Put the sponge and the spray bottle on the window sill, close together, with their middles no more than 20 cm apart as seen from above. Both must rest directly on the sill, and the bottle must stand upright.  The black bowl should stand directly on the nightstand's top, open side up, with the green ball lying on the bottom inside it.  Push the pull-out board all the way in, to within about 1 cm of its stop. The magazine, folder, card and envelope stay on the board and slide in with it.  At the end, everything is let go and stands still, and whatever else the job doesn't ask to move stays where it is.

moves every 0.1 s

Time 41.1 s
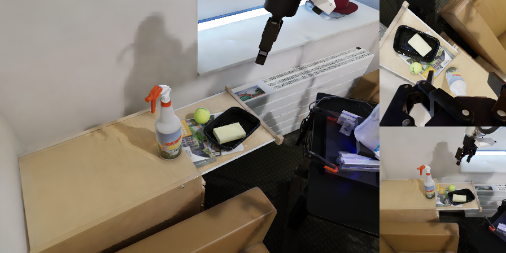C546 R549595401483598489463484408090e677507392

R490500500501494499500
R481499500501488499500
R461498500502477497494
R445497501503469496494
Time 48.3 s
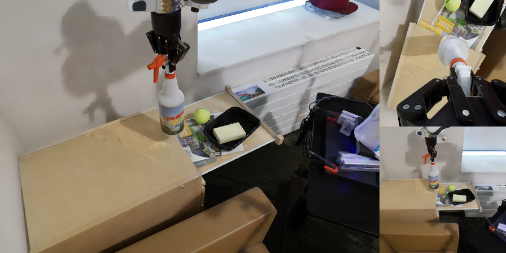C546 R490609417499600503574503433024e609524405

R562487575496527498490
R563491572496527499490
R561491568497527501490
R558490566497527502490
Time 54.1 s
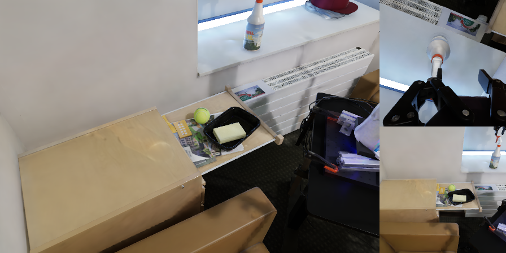C546 R576594549499600499431499427064e629526442

R481527404501478499505
R485536404501477500505
R489543407502477500506
R491547410503478500500
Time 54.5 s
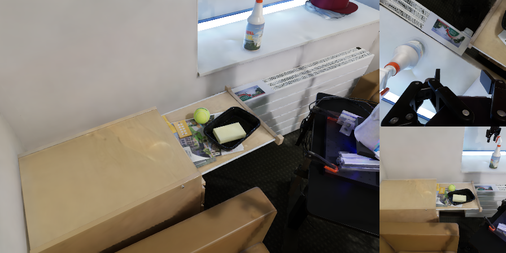C546 R567604523501600497448498414071e633516428

R492549413503478501500
R492550415503478501500
R491549417503478501500
R491548419504478502500
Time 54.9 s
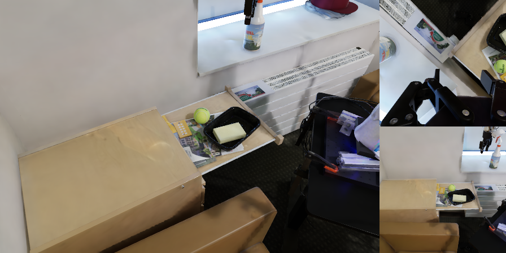C546 R560619499501600496467497406071e637512419

R490547421504477502505
R490546422504477502505
R490546423504477502506
R489545424504478502500
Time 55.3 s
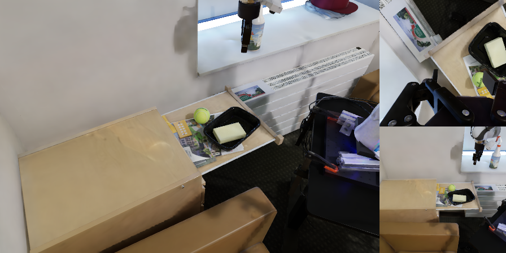C546 R554634476502600497488497401077e636511415

R488545425504478502500
R488545426503478502500
R486546428503478502500
R485548429503478502500
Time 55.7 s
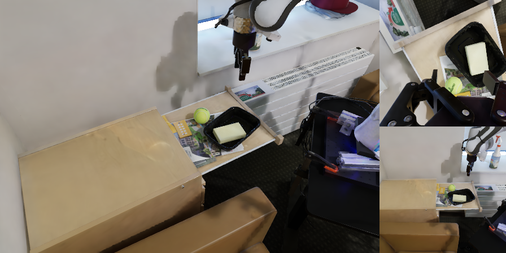C546 R548647452502600497508497400078e632512411

R484553432503478502505
R484556434503479502505
R487561447503482502505
R489564459502485502500
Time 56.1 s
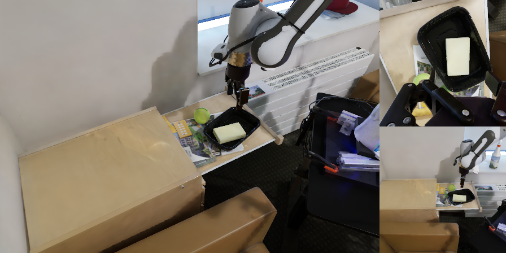C546 R543663432502600498527498404083e623516410

R494555478502490502500
R497546491502494502500
R497527500502497502500
R495512503502497502500
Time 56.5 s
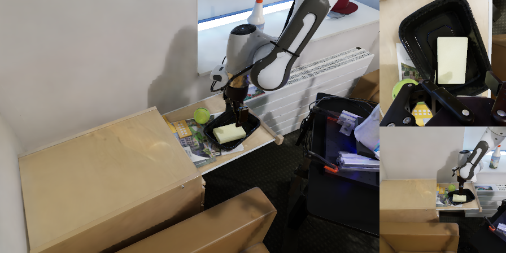C546 R543677427502600498532497405084e613522411

R494503503502498502500
R495498503502498503500
R496498503502498502500
R498499502502498502500
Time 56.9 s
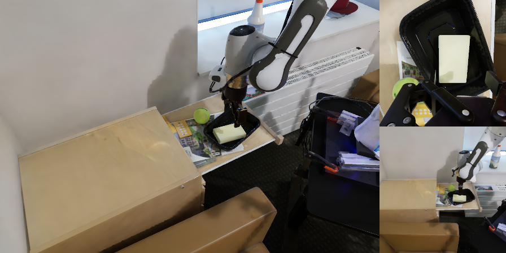C546 R542677428502600498532498405084e613523412

R499499502502498502500
hold
hold
R503501499
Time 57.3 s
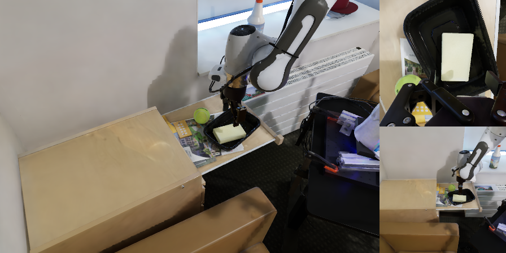C546 R541677429500600500534500406084e613523412

R504501498
R503500498
R502500499
hold
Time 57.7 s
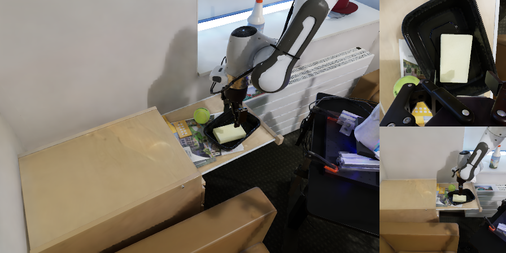C546 R542677428500600500534500406084e612523411

hold
hold
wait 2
R500507500
R500515501500499500500
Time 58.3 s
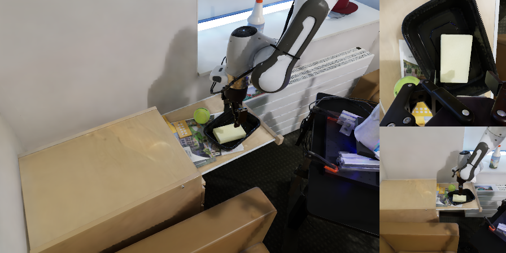C546 R542678428500600500534500406084e612523412

R500531501
R500545501
R499552501
R497553501
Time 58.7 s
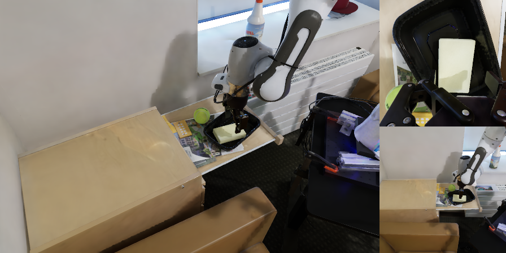C546 R544687428500600500534500406084e607528413

R493545502
R491536503
R490524503
R490514503
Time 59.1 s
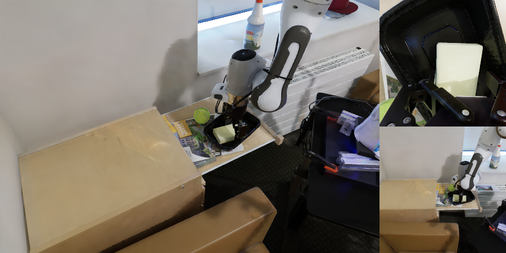C546 R544696428500600500534500406084e601534415

R491508502
R492506502
R493506502
R494506502
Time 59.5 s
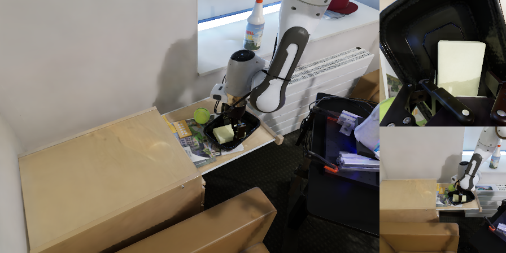C546 R543696428499600500535500406084e600535415

R495506502
R497505501
R499503500
hold
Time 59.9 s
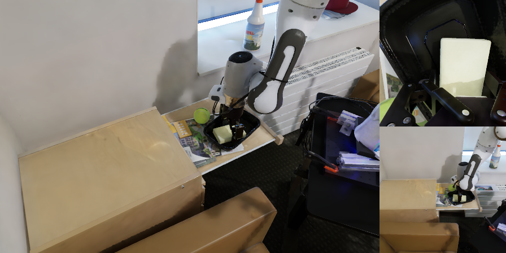C546 R542698429500600500535500406084e599537415

hold
R501498500
R502498500
R502498500
R502498500
R502498500
R502498500
R502498500
R501498500
R501498500
R501498500
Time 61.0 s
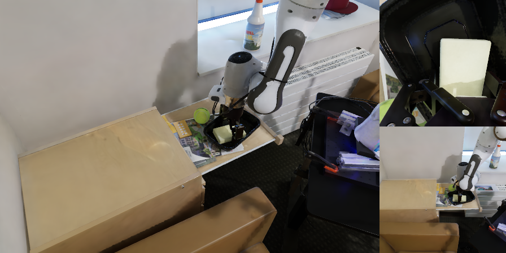C546 R542698429500600500535500406084e599537415

R500498500500500500460
R500499500500500500460
R501499500500500500460
R501500500500500500460
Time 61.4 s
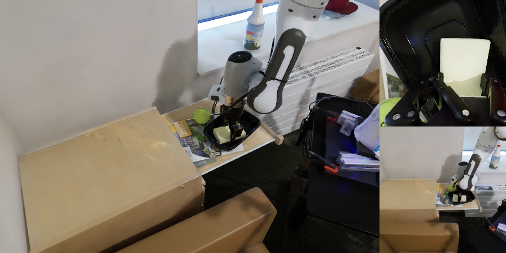C546 R542698429500600500535500406059e599536415

R501500499500500500460
R501500499500500500460
R506488498500500500460
R510476497500500500460
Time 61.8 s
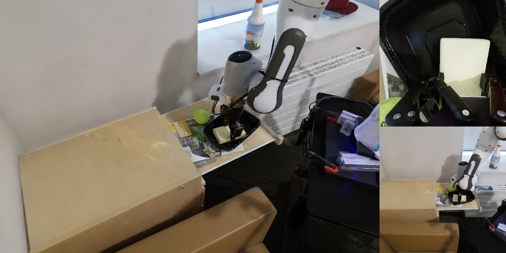C546 R542697429500600500535500406059e600535415

R510456498
R509438498
R508429511500505500490
R509426523500509500490
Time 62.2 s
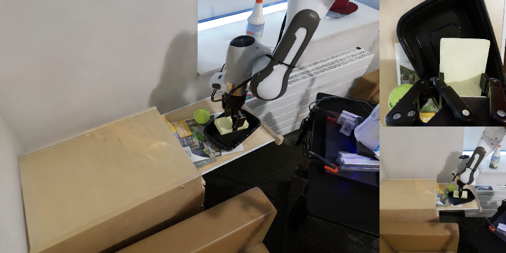C546 R542682430501600501533500406059e609526413

R512443547499518501490
R515462566499526501490
R516482578498531501490
R513494582498533501490
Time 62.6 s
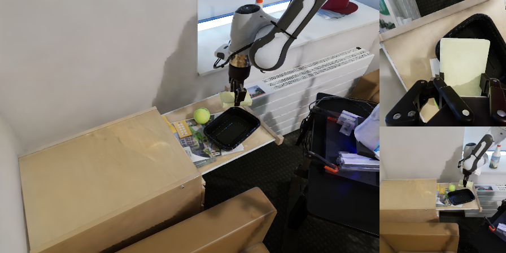C546 R548669450501600501509501400059e619519416

R507499583498534501490
R501500583498535501490
R497503584498535501490
R494505586498535501490
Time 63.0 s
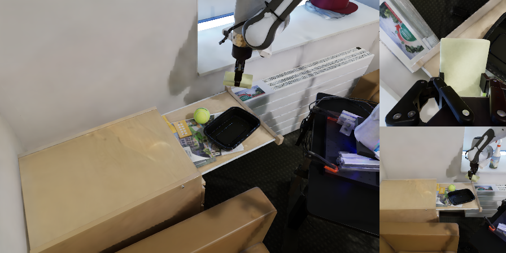C546 R553666476501600501474501403059e620521422

R492507587499534501490
R491509589499534501490
R488510590499534501490
R486511591498535502490
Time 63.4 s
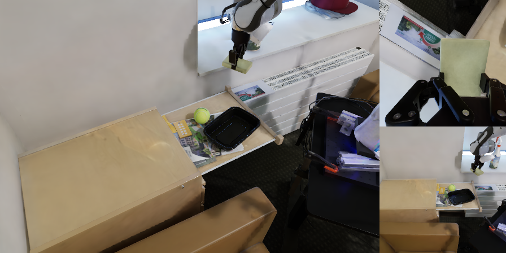C546 R555664502502600501442502418059e616527431

R483513592498535502490
R481514593498534502490
R478519591499533502490
R475523589499532502490
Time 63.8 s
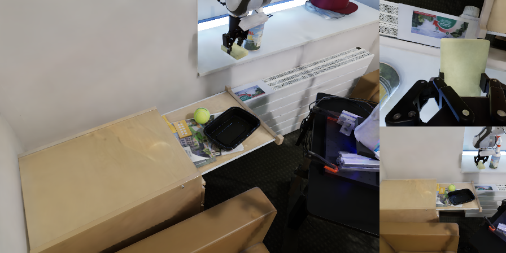C546 R555663528501600501417502444059e612538441

R476538567499524502490
R477551547499516502490
R480553525499508502490
R482549512498504502490
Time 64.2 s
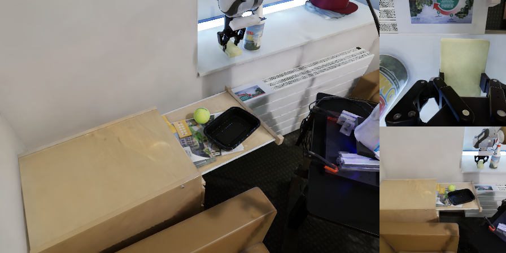C546 R552672541503600501409503459059e608552450

R484534506498501502490
R486521505498501503490
R488513504498501504490
R490511503498501504490
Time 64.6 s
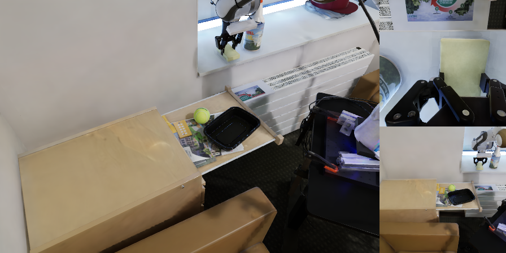C546 R551676543503600501409503459059e607557451

R491511501498500503490
R492512500498500503490
R493512500498500503490
R495510500
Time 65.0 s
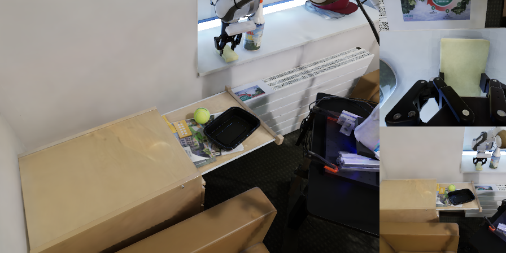C546 R549678542501600500408501461059e606559452

R497506501
R498501501
R499499501
hold
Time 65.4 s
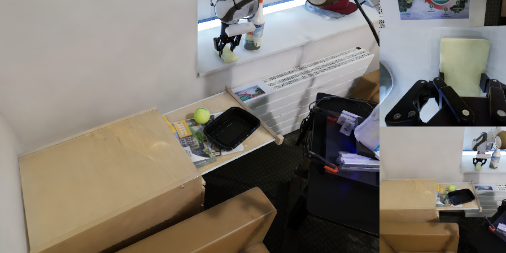C546 R549679543500600499408500460059e607561453

hold
hold
hold
R501499499500500500526
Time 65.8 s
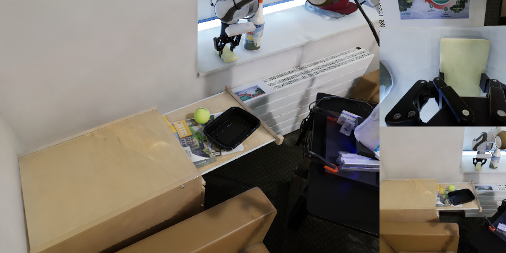C546 R549679543500600499409500460059e607561453

R501499499500500500526
R501499499500500500526
R501499499500500500519
R502488497500500500509
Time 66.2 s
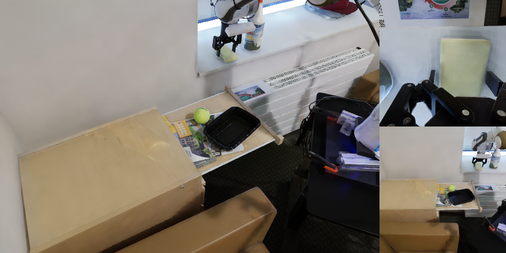C546 R549679543500600499409500460085e607560452

R504477495
R507461483500499501500
R511448471499497502500
R518457445497494503491
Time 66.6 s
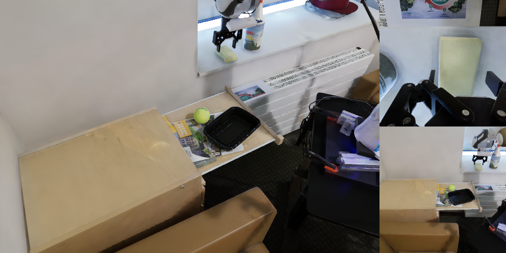C546 R548671541498600500409498458084e608554450

R523471423496492505491
R527486407495491507488
R531495400496490508495
R534497399496490508489
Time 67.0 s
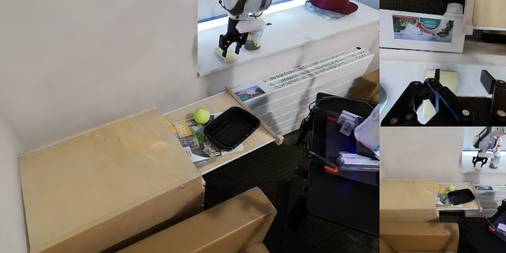C546 R551667520491599493414489450070e614537442

R536495400496490508494
R536493402496490508489
R535491405496490508495
R535491408496491508489
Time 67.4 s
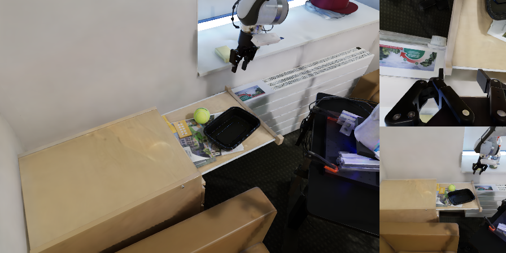C546 R557669491484598485422478442059e621525434

R535491411497491508494
R533496413497491508490
R532501415497491508495
R525513428498493506493
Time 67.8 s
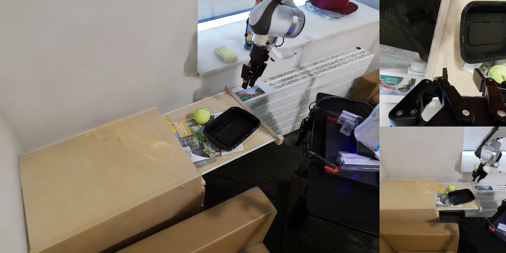C546 R563670465477594476430467437048e627519427

R519523442500494504500
R512526465501497502500
R506527482
R504519497
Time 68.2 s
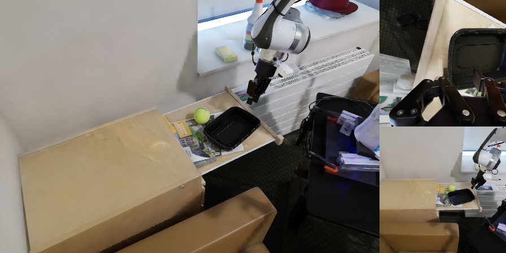C546 R565677451476593473434464434046e626519426

R503512504
R502506508
R500502508
R499501508
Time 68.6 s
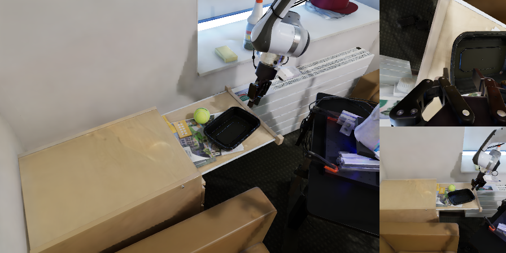C546 R566679451476593473434464434046e625520428

R499501507
R499501506
R500501504
R500501502
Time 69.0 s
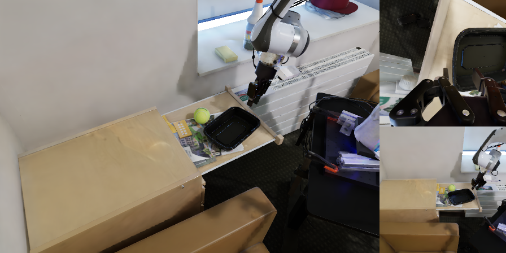C546 R566679452476594475433465434046e625520428

hold
hold
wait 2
R499509499
R497518498
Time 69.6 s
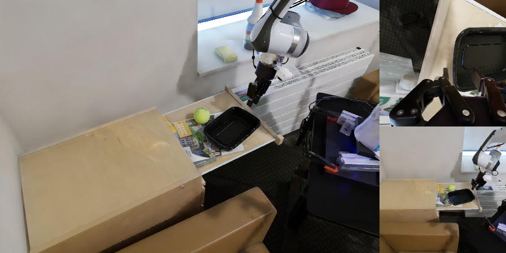C546 R566680452475594476433465434046e624521429

R495530495
R492539492
R492538493
R492533494
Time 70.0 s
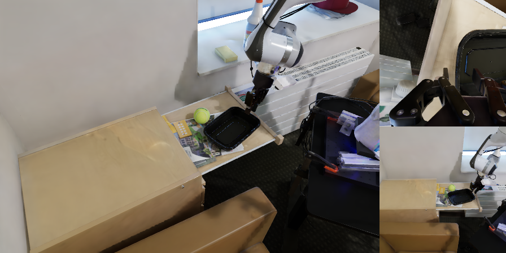C546 R564689449476594475433466434046e619527434

R494521498
R495511501
R497503503
R498500503
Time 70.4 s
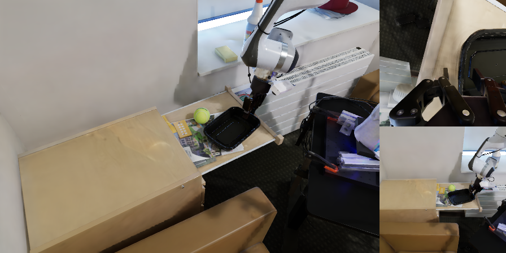C546 R563693449476594475433465434046e616531437

R499499502
hold
hold
hold
R500499500501500500460
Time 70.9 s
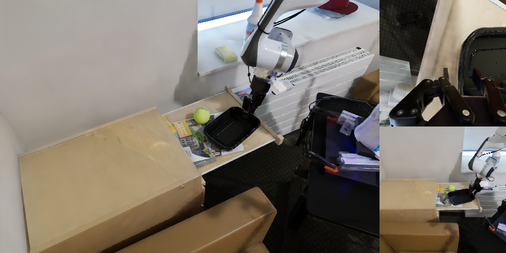C546 R563693450476594475433465434045e616531437

R500500500501500500460
R500500499500500500460
R501500499500500500467
R501500499500500500478
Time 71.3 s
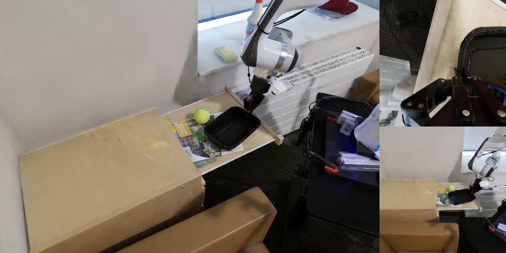C546 R563693450475594476433466434011e616531437

R501500499500500500489
R505489497500500500489
R509477495500500500489
R507457494
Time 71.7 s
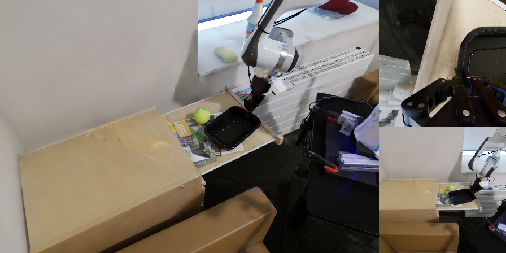C546 R563691450475594476433466434011e617529435

R504439492
R483439479499502499490
R466446465498504499490
R450464452498506498490
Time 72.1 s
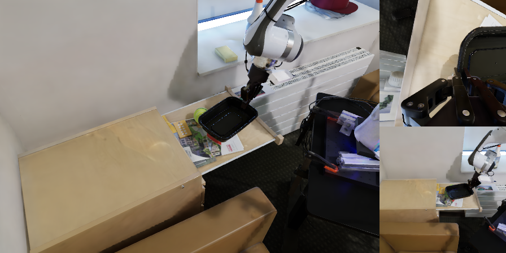C546 R555677447473594478432465435011e621521426

R443481445498507497490
R437493446498507497490
R431499452499508498490
R428503456500509498490
